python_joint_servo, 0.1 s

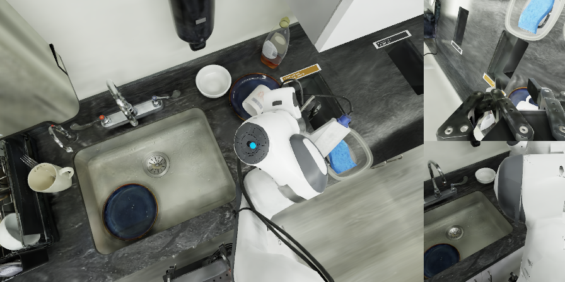R joints 9 5 -48 -123 -57 153 -18, 499 -452 257, 18 -70 -69, -35 61 -71, 45. Camera 359 -116 884, 26 -10 -96, -36 -93 0
arm.servo_j([0.156, 0.089, -0.835, -2.139, -0.998, 2.666, -0.313])
arm.gripper.move(0.045)

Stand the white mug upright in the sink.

arm.servo_j([0.214, 0.136, -0.840, -2.140, -1.309, 2.689, -0.007])
arm.gripper.move(0.046)
